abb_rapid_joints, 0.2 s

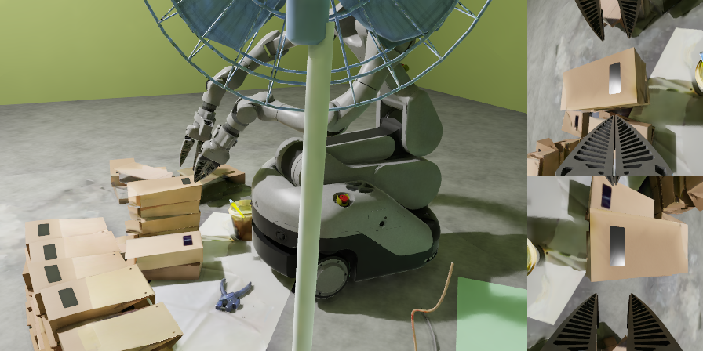R joints -24 -80 -54 -112 -5 -32 41, 509 -394 317, 39 0 -92, 92 -4 39, 49. L joints 22 -1 66 -85 48 53 -48, 513 -207 326, 47 -35 -81, -85 4 -52, 0. Camera 834 1425 936, -32 -88 -34, -94 34 0
T_ROB_R: MoveAbsJ [-24.3,-79.9,-54.3,-112.0,-4.6,-32.1,40.5], vmax, fine, tool0;
T_ROB_R: g_MoveTo 49.2;
T_ROB_L: MoveAbsJ [22.2,-0.9,66.2,-85.2,47.7,53.5,-47.7], vmax, fine, tool0;
T_ROB_L: g_MoveTo 0.0;

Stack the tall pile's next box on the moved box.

T_ROB_R: MoveAbsJ [-24.3,-79.9,-54.3,-112.0,-4.7,-32.0,40.6], vmax, fine, tool0;
T_ROB_R: g_MoveTo 50.1;
T_ROB_L: MoveAbsJ [22.2,-1.0,66.2,-84.9,47.6,53.2,-47.5], vmax, fine, tool0;
